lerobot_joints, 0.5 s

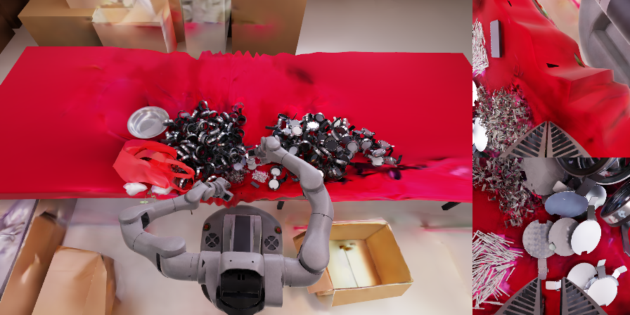R joints 3 -19 -110 -61 19 -28 51, 694 -95 56, 29 5 -96, 94 18 29, 22. L joints 35 62 82 -125 27 29 -42, 534 90 17, 49 -30 -82, -66 48 -58, 0. Camera -147 3 1425, 53 3 -85, 5 -100 0
{"right_j1.pos": 3.3, "right_j2.pos": -19.3, "right_j3.pos": -110.3, "right_j4.pos": -61.4, "right_j5.pos": 19.4, "right_j6.pos": -28.3, "right_j7.pos": 50.7, "right_grip.pos": 18, "left_j1.pos": 34.8, "left_j2.pos": 62.3, "left_j3.pos": 81.8, "left_j4.pos": -124.6, "left_j5.pos": 27.2, "left_j6.pos": 29.2, "left_j7.pos": -42.3, "left_grip.pos": 0}

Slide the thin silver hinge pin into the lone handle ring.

{"right_j1.pos": 3.3, "right_j2.pos": -19.3, "right_j3.pos": -110.3, "right_j4.pos": -61.4, "right_j5.pos": 19.4, "right_j6.pos": -28.3, "right_j7.pos": 50.7, "right_grip.pos": 20, "left_j1.pos": 35.4, "left_j2.pos": 62.9, "left_j3.pos": 82.1, "left_j4.pos": -124.1, "left_j5.pos": 27.2, "left_j6.pos": 27.9, "left_j7.pos": -41.1, "left_grip.pos": 0}
